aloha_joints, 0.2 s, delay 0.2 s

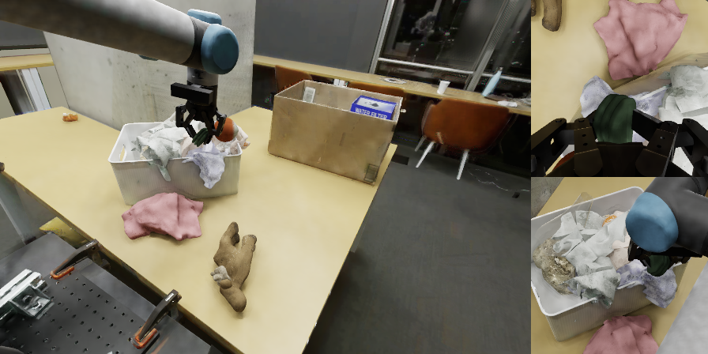R joints -188 -76 92 -103 -85 149, 581 73 233, -4 9 -99, -38 92 10, 28. Camera 94 -417 549, 73 41 -54, 53 -85 7
[-3.287, -1.326, 1.611, -1.798, -1.480, 2.603, 0.33]

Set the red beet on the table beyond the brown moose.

[-3.321, -1.393, 1.641, -1.758, -1.484, 2.568, 0.00]
